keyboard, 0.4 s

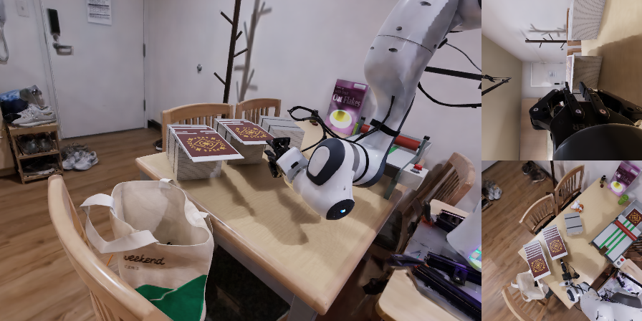R 142 302 776, -38 0 93, 1 100 0, 31. Camera 439, 7 42 90, 99 -15 0

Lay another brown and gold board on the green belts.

> r1 x1
